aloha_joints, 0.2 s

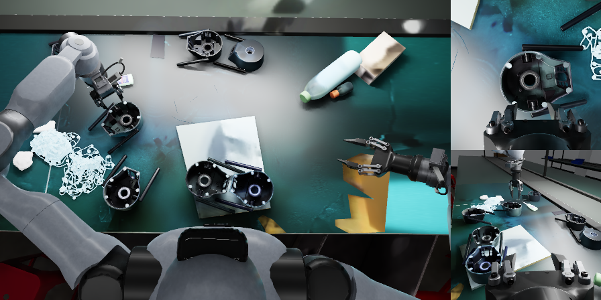R joints -146 21 110 102 62 2 -77, 335 -350 274, 39 82 -42, 92 -39 8, 60. L joints 129 42 -77 -72 -8 -35 64, 552 367 110, 0 0 -100, -60 80 0, 52. Camera 43 -13 1156, 31 0 -95, 1 -100 1
[2.247, 0.740, -1.343, -1.260, -0.134, -0.604, 1.114, 0.58, -2.544, 0.361, 1.924, 1.782, 1.081, 0.033, -1.337, 0.67]

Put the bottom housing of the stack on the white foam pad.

[2.248, 0.738, -1.344, -1.262, -0.130, -0.608, 1.107, 0.58, -2.544, 0.361, 1.924, 1.782, 1.081, 0.033, -1.337, 0.67]
